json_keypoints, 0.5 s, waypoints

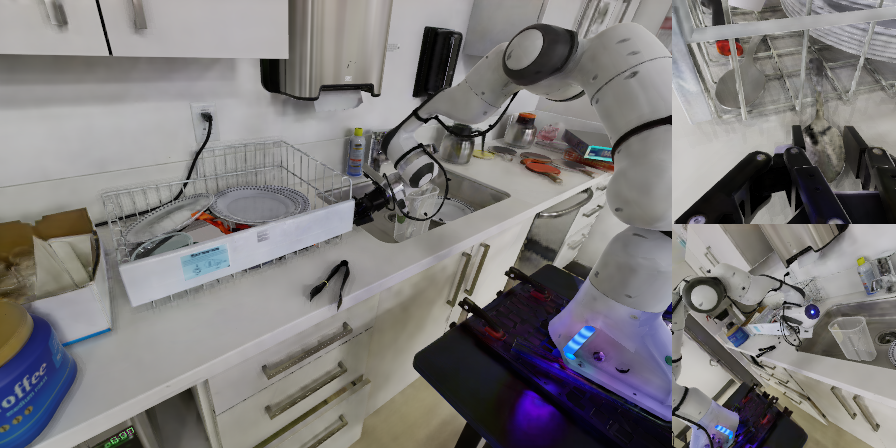R 654 117 15, 25 84 -49, 96 -28 0, 34. Camera -29 684 532, 67 -54 -51, -59 -80 7
{"arm": {"points": [624.1, 16.9, 73.9, 627.6, 125.0, 15.2, 679.9, 109.6, 15.2]}}

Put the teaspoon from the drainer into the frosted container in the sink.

{"arm": {"points": [607.6, -39.3, 78.7, 627.4, 63.4, 19.2, 646.7, 57.7, 19.1]}}
